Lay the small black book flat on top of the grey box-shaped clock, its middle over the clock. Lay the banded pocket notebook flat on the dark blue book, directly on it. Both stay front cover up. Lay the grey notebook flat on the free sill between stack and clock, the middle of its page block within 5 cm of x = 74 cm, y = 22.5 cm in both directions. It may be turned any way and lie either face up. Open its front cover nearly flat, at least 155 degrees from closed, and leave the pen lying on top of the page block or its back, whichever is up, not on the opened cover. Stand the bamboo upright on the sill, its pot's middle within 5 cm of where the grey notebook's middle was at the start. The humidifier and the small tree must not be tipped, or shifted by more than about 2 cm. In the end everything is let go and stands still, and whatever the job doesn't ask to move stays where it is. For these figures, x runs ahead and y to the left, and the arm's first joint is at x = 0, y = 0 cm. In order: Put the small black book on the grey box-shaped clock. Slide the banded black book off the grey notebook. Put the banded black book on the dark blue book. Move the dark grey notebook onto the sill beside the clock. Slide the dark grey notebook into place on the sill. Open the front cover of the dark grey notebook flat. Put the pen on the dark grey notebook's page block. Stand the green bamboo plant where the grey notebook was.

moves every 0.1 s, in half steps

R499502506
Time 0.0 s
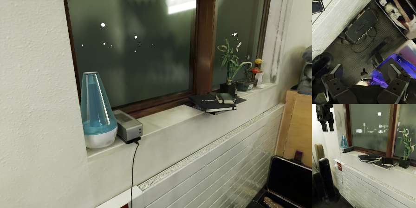C518 R629500387499600500600501493085

R493506523504500498500
R484516546507500495500
R472526576513500492500
R457540606519502490500
R440554631525502487500
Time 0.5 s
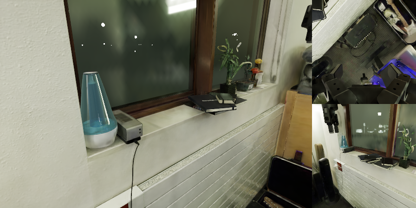C518 R626503395502600505600498493085

R422568649530504486500
R404582660536504485500
R386596662541504487500
R369608658543506488500
R357618645545506492500
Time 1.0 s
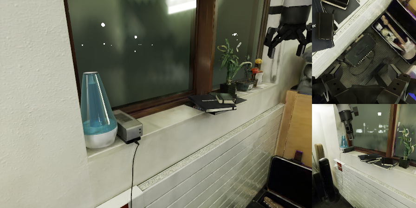C518 R612515419509597523599493490085

R349624628546508494500
R349628608546508498500
R352628586544508500500
R361624564541508503500
R375616546537506505500
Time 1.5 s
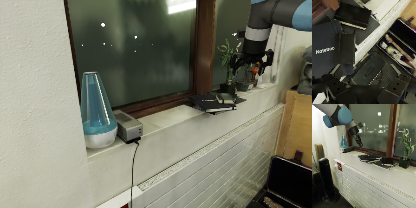C518 R590534435512589544599494485085

R391604530533506506500
R412586517527504507500
R437564508519504506500
R460542503512502502500
R478526499506502501500
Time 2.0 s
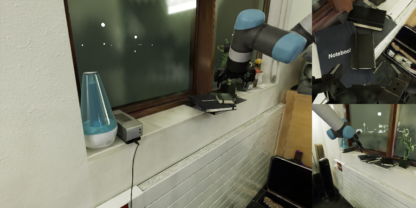C518 R577545439510583555598500482085

R490516499
R496510499
R498506498
R498504498
hold
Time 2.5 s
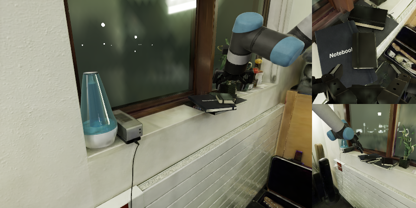C518 R576547438511582556598500482085

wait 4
R503510506
R504520514500498500500
R505530520
R505536526
R506540528500496500500
R508540527
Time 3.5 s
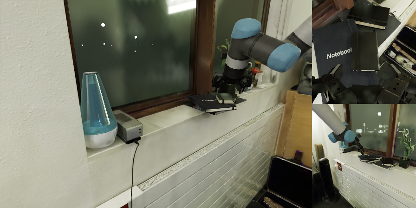C518 R576551441510582556598500483085

R505532522
R505532524
R505532524500496500500
R505534526
R506538528
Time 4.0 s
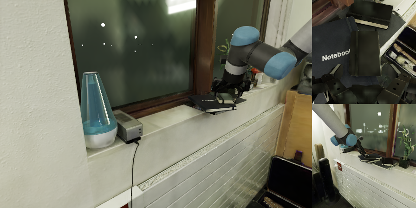C518 R577556444509582556599499484085

R505530524
R505524520
R504518516
R504512512500498502460
R503508508500498502460
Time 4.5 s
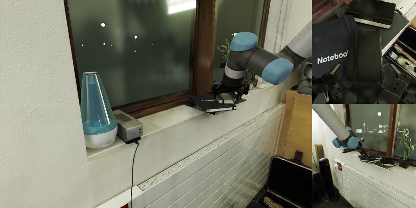C518 R578560447509582556599500485085

R503504506500500502460
R502502504
R502502502500500500460
R502502502500500500460
R502502502500500500460
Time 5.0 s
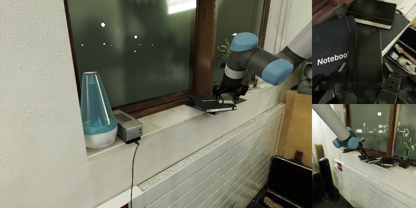C518 R578560447508582557599500485066

R502502500500500500460
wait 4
R500488498
R500472498
R488436483
R474398469
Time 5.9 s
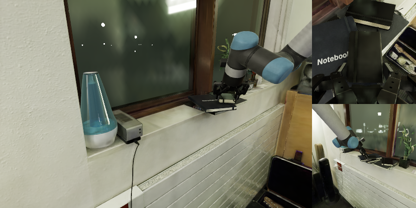C518 R578558447509582556599500485066

R472400469
R474410473
R482436482
R487456492
R492470497
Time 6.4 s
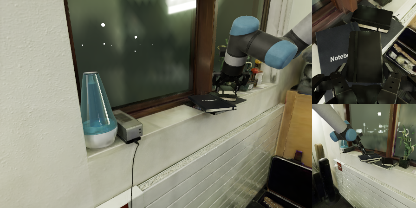C518 R575548443509583556599499485066

R492478499
R494482501
R494484501
R494486503
R496488502
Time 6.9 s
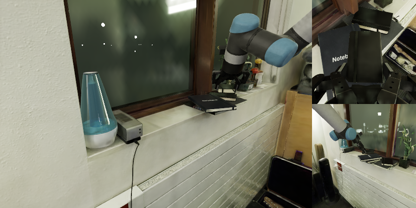C518 R574546443509582556599500485066

R498494502
R498498500
hold
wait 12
R475500493500494500490
R401500468500478500490
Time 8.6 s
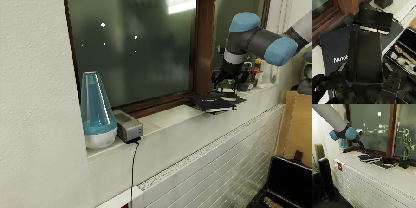C518 R573546443508582557599500486066

R299500427500454500490
R190502365500428500490
R226500376500436500490
R293500400500450500490
R255502350500440500490
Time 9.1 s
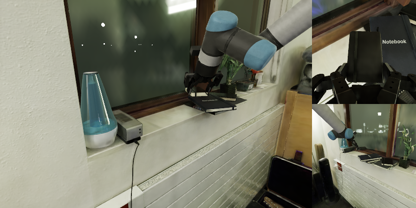C518 R539546429492582557599500513066

R315502381500454500490
R249506309500436500490
R304504342500450500490
R269506286500438500490
R327504331500452500490
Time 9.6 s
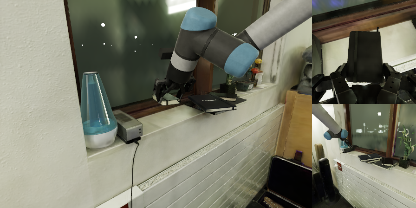C518 R507547405477582552591500541066

R322506305500448500490
R353506327500456500490
R392504369500468500490
R430502412500478500490
R461500451500488500490
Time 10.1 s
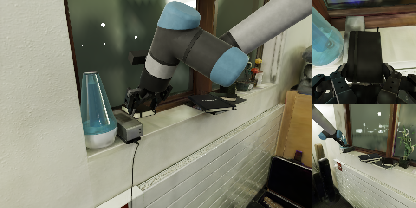C518 R487548382467582546581500558066

R481498476500494500490
R491498489
R495498495
R498498496
R498498498
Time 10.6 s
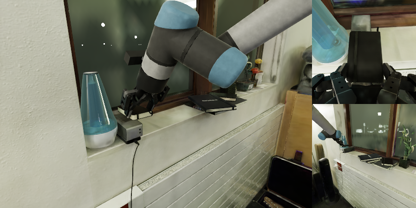C518 R485548380466582546580500560066

hold
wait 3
R495508507
R488516514
R480524519
R477528521
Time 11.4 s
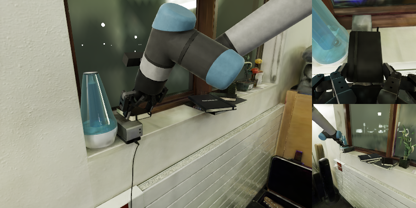C518 R484550381466582546580500560066

R473532524
R473532524
R479528521
R486524516
R491516511500500500514
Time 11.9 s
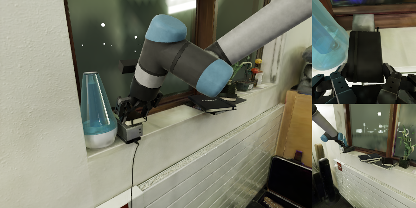C518 R481554383466582546580500560066

R495510507500500500509
R497504504500500500509
R499502504500500500509
R501500504500500502506
hold
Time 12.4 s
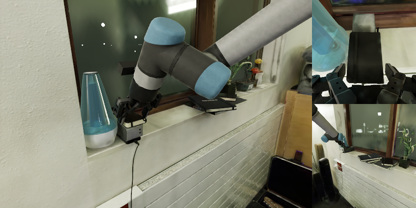C518 R480555384466582546580500560075

hold
hold
hold
hold
hold
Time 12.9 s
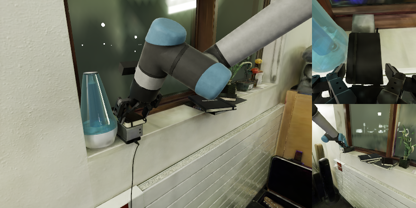C518 R480555384465582546580500560075

hold
R507480489
R514462480
R527428462
R537400447
R558380450502500500460
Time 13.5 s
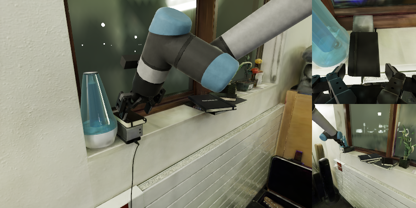C518 R483549381466582545580500560075

R575366460502502500460
R569388475500502500460
R556414485
R535444491500500500460
R520466495500500500460
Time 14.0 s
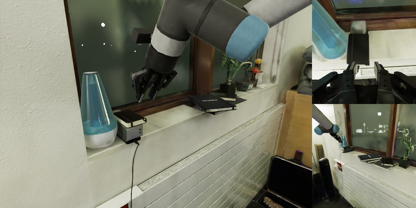C518 R492535377466582546580500560035

R510480497500500500466
R506486499500500500466
R502490500500500500478
R502492500500500500493
R500492500
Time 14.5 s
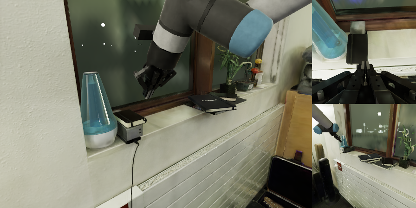C518 R493534377466582546580500560002

R500494500
R500496500
hold
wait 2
R502504516498504502499
R514516559493514509499
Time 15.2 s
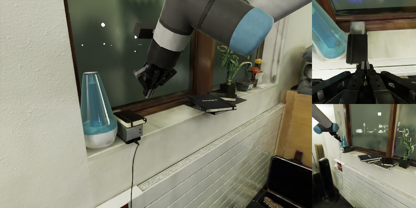C518 R493533377466582546581500559002

R532532623484530518499
R562552698476550529499
R599572769465568541499
R588564729470558534499
R625572768465568543499
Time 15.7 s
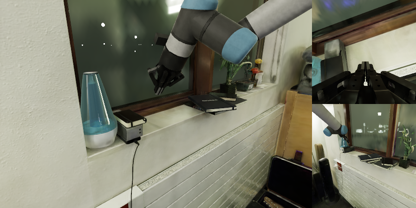C518 R502538405465583544591519537002

R600558699474552532499
R642566742469564542499
R614554683478550531499
R665562729471564544499
R631550675478550533499
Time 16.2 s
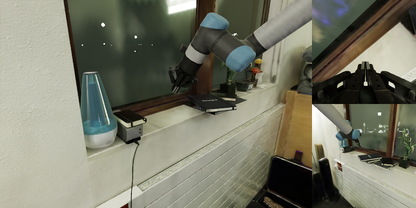C518 R520545439461581544591541505002

R685556714473564544499
R646544663480550535499
R696550692477562543499
R653540642482548535499
R696542662479556543499
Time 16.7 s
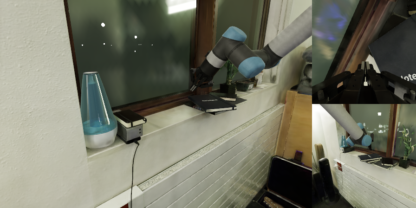C518 R545551466458578547578557475002

R725542665480560547499
R686536629483550539499
R695534622485550538499
R678530600486544534499
R647526578490536530499
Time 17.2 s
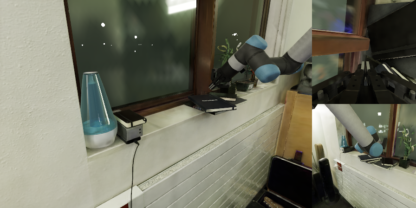C518 R574554487455572553555569452002

R605522551493524521499
R564518530494516513499
R534516514495508507499
R517514504496504502499
R508514499
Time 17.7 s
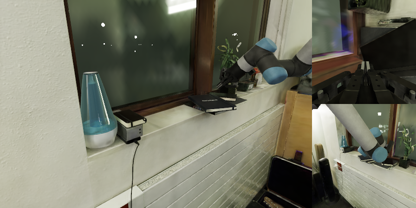C518 R584555492455570555546571446002

R504514498
R502514498
R502510498
R500506498
hold
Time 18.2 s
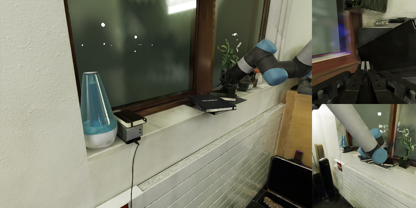C518 R585557492455571554545570445002

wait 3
R498500502
hold
R496502502
R497504504
R495504505
R495504507
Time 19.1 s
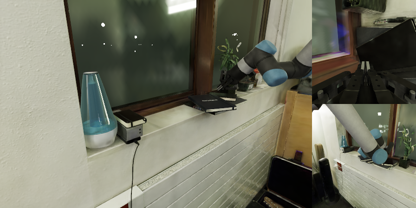C518 R584558492455571554545570445002

R495504507
R495502507
R495502507
R495502507
R495504507
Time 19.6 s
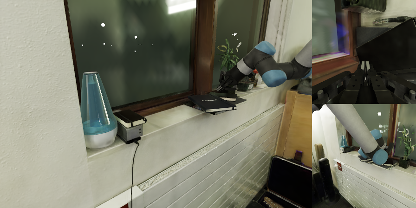C518 R584558493455571554545570445002

R495504507
R495504507
R495502507
R495502507
R495502507
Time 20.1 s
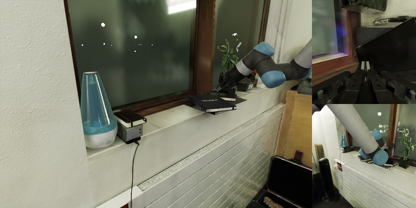C518 R584559493455571554545570445002

R493502507
R493504507
R493504507
R495504507
R495504507
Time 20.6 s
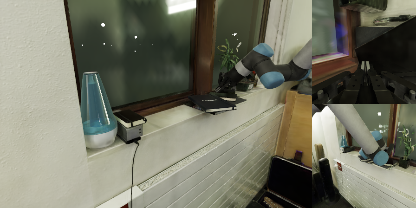C518 R583560494455571554545570445002

R495502507
R495502507
R495502507
R495502505
R495504505
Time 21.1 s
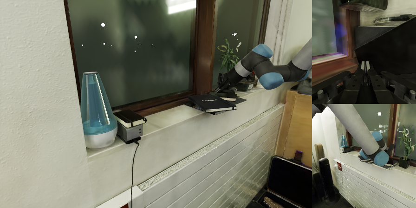C518 R583561494455571554545570445002

R495504505
R495504505
R495504505
R495504507
R497504506
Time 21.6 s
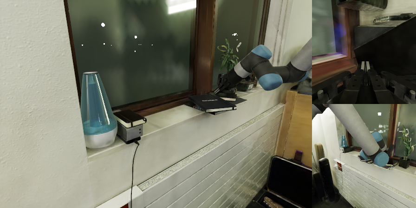C518 R582562495455571554545570445002

R497504504
R497504504
R497504504
R497504504
R497502504
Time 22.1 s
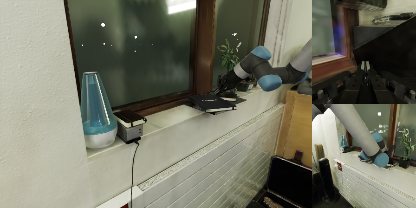C518 R582563495455571554545570445002

R498502502
R500500500
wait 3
R500506500
R500512500
R511510494
R523510491
R532510486
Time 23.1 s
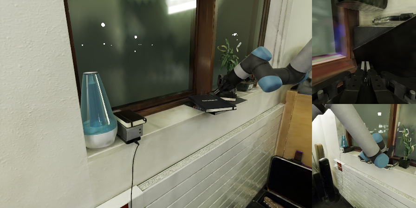C518 R582563495454570555545571446002

R542510480
R536510483
R540510483
R542510480
R546510480
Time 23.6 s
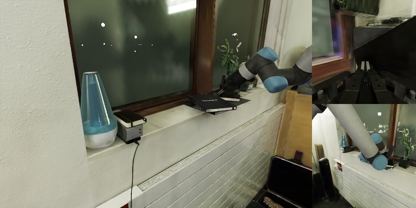C518 R587563493454570555545572447002

R550510477
R542510482
R544510482
R544510480
R548510480
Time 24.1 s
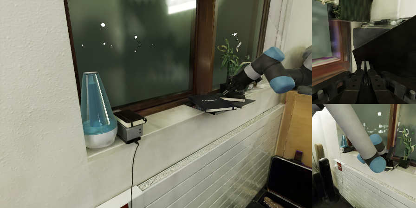C518 R593563490454570555545572447002

R550510477
R542510480
R500500500500500500499
R500500500
R494498503
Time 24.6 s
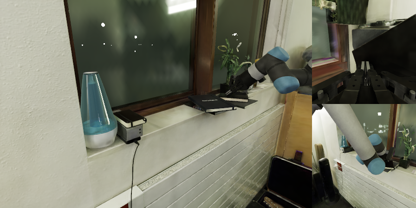C518 R596563489454570555545572447002

R496498502
R496498502
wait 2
R498500502
R498502502
R498506502
R500506500
R500506500
R500506500
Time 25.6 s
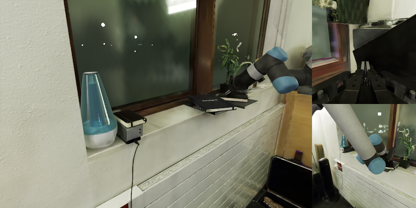C518 R595563490454570555545572447002

R500506500
R500506498
R502506498
R502506498
R502506498
R502506498
R502508498
R502512498
R498512500
R496512501
R494512501
R494512501
R494512501
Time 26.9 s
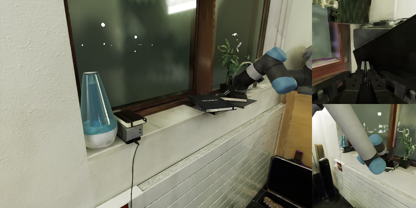C518 R594563491454569556545572447002

R494512501
R494512501
R494512501
R492512501
R494512499
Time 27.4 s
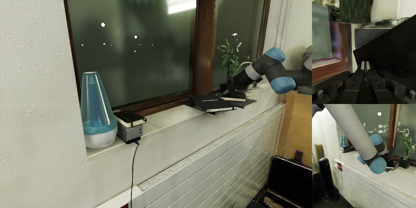C518 R593563491454569556545572447002

R494512499
R494512499
R494512499
R492512501
R492512501
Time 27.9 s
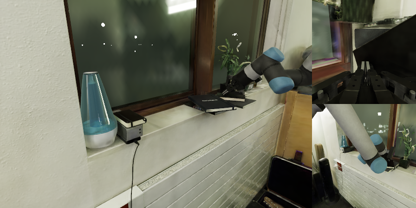C518 R592563492454569556545572447002

R494512499
R496512499
R498512496
R499512496
R499512494
R501512494
R501512494
R501512494
R501512494
R501514494
R499516494
R496516499
R492516503
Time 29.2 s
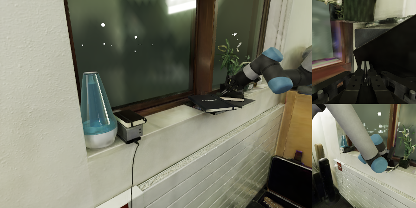C518 R591563493454569556545572448002

R492516503
R491516505
R491516505
R491516505
R491516505
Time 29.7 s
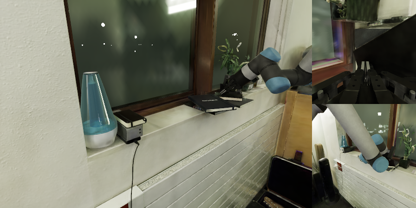C518 R590563495454569556545573448002

R491516505
R491516505
R492516501
R494516501
R494516501
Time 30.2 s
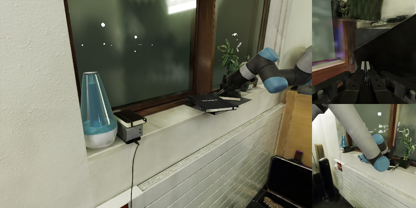C518 R589563496454569556545573448002

R496516501
R496516501
R496516501
R496516501
R496516499
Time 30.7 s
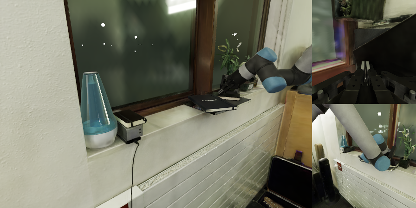C518 R588563497454569556545573448002

R498516498
R499516496
R499510496
R501504494
R501504494
R501504494
